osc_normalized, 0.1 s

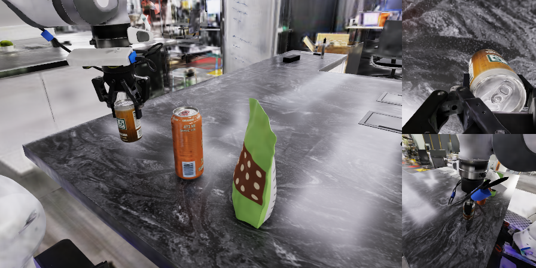R 377 200 109, 1 0 -100, -50 87 -1, 58. Camera 14 -382 372, 66 60 -45, 66 -75 -3

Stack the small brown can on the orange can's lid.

[0.000, 0.000, 0.000, 0.000, 0.000, 0.000, 0.60]
